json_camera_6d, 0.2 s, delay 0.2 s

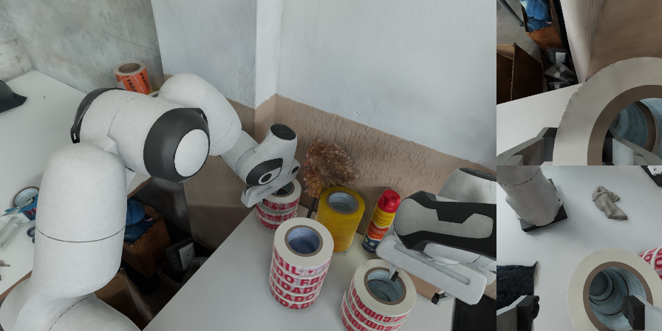R 361 263 694, -17 87 45, -80 -39 45, 77. L 59 100 1024, -11 66 74, 77 -42 49, 34. Camera 873, 0 -75 -66
{"right": {"position": [0.361, 0.263, 0.694], "rotation": [-0.574, 0.284, -0.768, -0.800, -0.393, 0.453], "gripper": 0.077}, "left": {"position": [0.059, 0.100, 1.024], "rotation": [-0.634, -0.621, 0.461, 0.765, -0.420, 0.488], "gripper": 0.034}}

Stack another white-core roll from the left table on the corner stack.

{"right": {"position": [0.361, 0.263, 0.694], "rotation": [-0.574, 0.284, -0.768, -0.800, -0.393, 0.453], "gripper": 0.078}, "left": {"position": [0.058, 0.112, 1.037], "rotation": [-0.634, -0.621, 0.461, 0.765, -0.420, 0.487], "gripper": 0.072}}
